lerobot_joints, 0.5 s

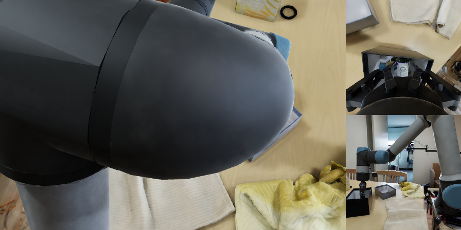R joints -188 -74 116 -130 -80 141, 522 100 79, -1 18 -98, -51 85 16, 55. Camera -13 -2 796, 50 9 -86, 20 -98 1
{"j1.pos": -188.5, "j2.pos": -73.6, "j3.pos": 115.7, "j4.pos": -130.0, "j5.pos": -80.1, "j6.pos": 140.8, "grip.pos": 65}

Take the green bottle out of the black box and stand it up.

{"j1.pos": -188.3, "j2.pos": -68.9, "j3.pos": 117.6, "j4.pos": -136.2, "j5.pos": -78.9, "j6.pos": 140.8, "grip.pos": 65}
